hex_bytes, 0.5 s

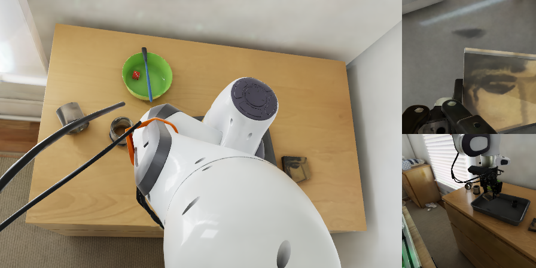R 178 776 202, 1 100 -1, -99 1 14, 66. Camera 850, 22 93 31, 97 -23 0

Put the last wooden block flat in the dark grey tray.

74B69095E7F37FB58AB2D
